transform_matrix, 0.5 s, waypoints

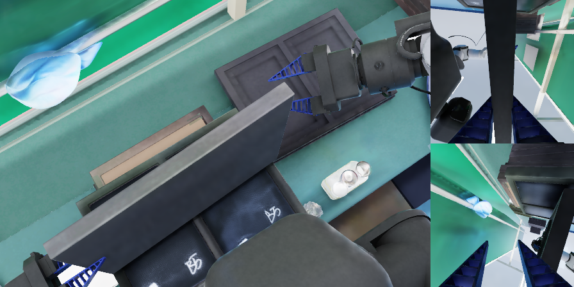R 352 -243 372, 44 75 -49, -90 32 -31, 47. L 265 176 399, 6 -100 -1, 99 6 -9, 24. Camera 146 22 1124, 23 -15 -96, -53 -85 0
right matrix: 0.078 -0.895 0.439 0.352 -0.578 0.318 0.752 -0.243 -0.813 -0.312 -0.492 0.372; gripper: 0.047
left matrix: -0.093 0.994 0.057 0.265 0.006 0.058 -0.998 0.176 -0.996 -0.093 -0.011 0.399; gripper: 0.024

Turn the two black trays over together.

right matrix: -0.211 -0.900 0.381 0.334 -0.359 0.433 0.827 -0.244 -0.909 0.038 -0.414 0.344; gripper: 0.058
left matrix: -0.382 0.923 0.040 0.258 0.000 0.044 -0.999 0.182 -0.924 -0.382 -0.017 0.390; gripper: 0.006
